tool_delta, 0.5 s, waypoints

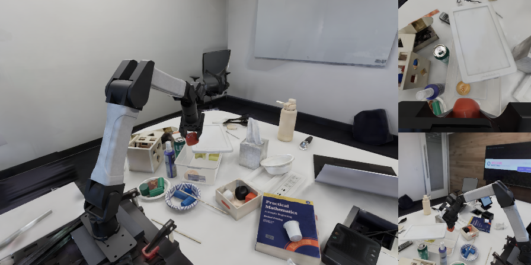R -49 436 828, 4 86 51, 99 4 -16, 45. Camera 663, -2 44 90, 100 4 0

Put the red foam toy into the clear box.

R482489539500495505490
